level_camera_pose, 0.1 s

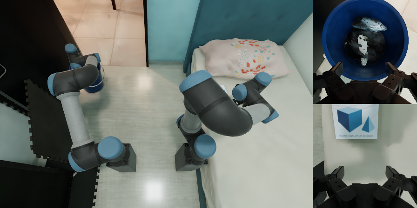R 559 888 458, 1 100 -7, 99 0 12, 85. L -659 1087 973, -14 96 26, 88 0 48, 85. Camera 1493, 2 88 47, 100 -2 0
R640722364501600493599500512085 L335772493486596526588500548085

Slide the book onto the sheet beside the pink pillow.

R640721364501600493599500512085
